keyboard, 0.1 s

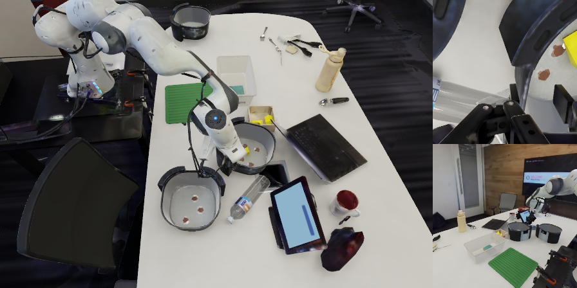R 84 978 565, 25 96 11, 23 -17 96, 41. Camera 1120, 0 83 55, 100 0 0

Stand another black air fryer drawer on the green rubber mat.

> d3 f11 w1
